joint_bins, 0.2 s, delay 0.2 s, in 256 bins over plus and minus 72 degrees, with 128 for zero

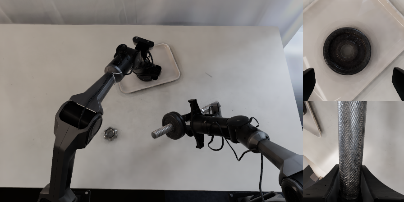R joints 14 89 -35 89 32 9, 270 -70 114, 32 67 -67, -80 -20 -57, 24. L joints -28 128 -106 -4 47 0, 496 62 90, 33 -19 -92, -41 -91 3, 100. Camera -14 21 930, 41 1 -91, 1 -100 -1

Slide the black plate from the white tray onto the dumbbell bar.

128 128 128 128 128 128 0 128 128 128 128 128 128 255
